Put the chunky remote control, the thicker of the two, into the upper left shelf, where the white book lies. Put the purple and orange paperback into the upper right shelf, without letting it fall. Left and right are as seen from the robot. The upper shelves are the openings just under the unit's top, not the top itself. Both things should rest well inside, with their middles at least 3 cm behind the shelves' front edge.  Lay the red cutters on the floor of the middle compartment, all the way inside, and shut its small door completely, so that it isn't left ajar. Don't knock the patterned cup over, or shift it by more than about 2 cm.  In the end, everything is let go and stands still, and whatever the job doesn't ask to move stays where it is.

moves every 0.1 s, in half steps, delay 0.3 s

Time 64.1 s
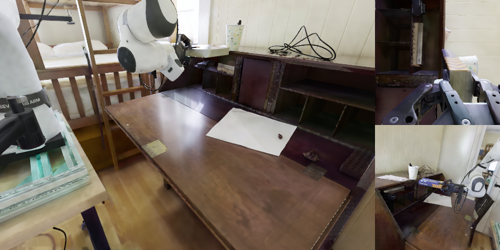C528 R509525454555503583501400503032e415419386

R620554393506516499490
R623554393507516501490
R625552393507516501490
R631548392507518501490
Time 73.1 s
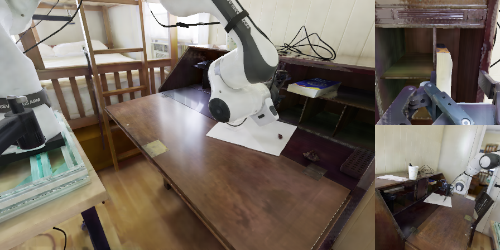C528 R591548412578500563501400500064e459461384

hold
hold
hold
hold
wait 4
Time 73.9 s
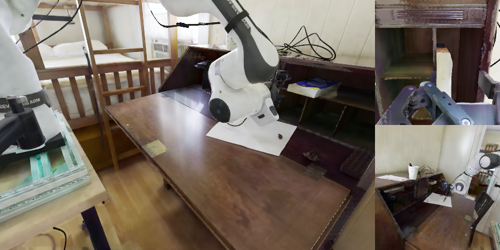C528 R591548412578500563501400500064e459461384

hold
hold
hold
hold
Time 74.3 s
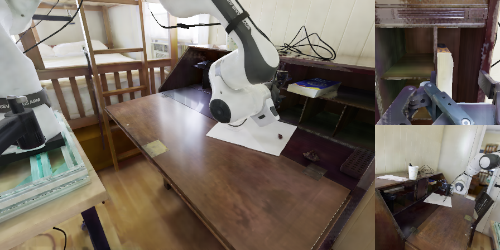C528 R592548413578500563501400500064e459462384

hold
hold
hold
hold
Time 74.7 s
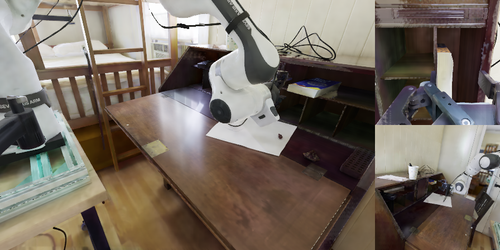C528 R592548412578500563501400500064e459462384

hold
hold
hold
hold
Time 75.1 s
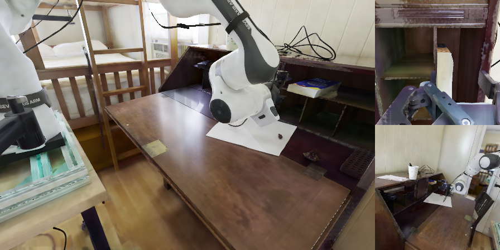C528 R592548412578500563501400500064e459462384

hold
hold
hold
hold
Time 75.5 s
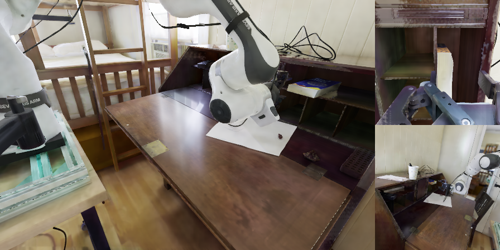C528 R592548412578500563501400500064e459462384

done
